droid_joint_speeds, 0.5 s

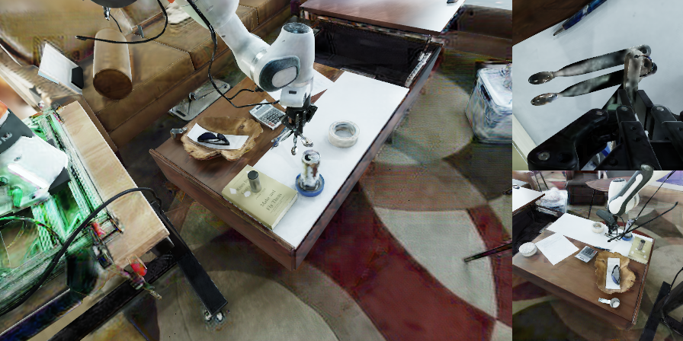R joints -15 76 3 -74 -6 152 94, 661 -149 104, 2 0 -100, 97 -24 2, 13. Camera 190 -613 746, 31 53 -79, 77 -63 -12

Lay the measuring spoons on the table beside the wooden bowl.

[0.00, 0.00, 0.00, 0.00, 0.00, 0.00, 0.00, 1.00]
